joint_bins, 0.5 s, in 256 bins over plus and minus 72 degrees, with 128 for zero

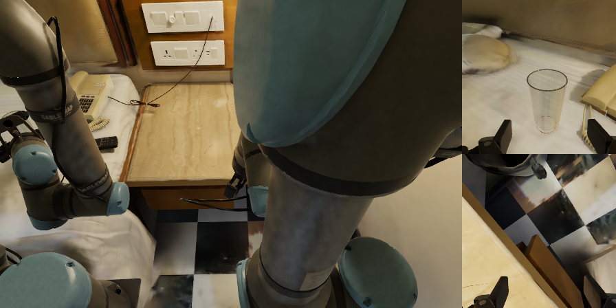R joints 94 -87 155 -173 -85 130, 326 -71 94, 23 10 -97, -80 59 -13, 87. L joints 90 -49 146 -247 -54 -19, 467 541 171, 71 59 -39, 64 -77 0, 87. Camera -131 -32 762, 64 -2 -76, -5 -100 -2

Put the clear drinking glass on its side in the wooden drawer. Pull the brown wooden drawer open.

128 152 131 103 133 143 254 128 128 128 128 128 128 254
